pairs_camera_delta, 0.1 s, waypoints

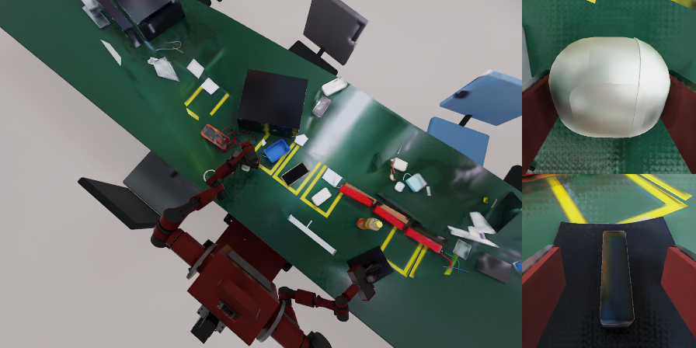R 616 543 1307, 78 -28 56, 44 88 -17, 56. L -93 -46 1465, -6 35 94, 95 29 -4, 56. Camera 1472, 0 -19 -98

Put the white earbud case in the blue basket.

R: position x=+0 y=+0 z=+0 rotation rx=+0.1 ry=-0.3 rz=+0.2 grip=-1 | L: position x=+1 y=-4 z=-18 rotation rx=-0.2 ry=-0.1 rz=-0.4 grip=-41
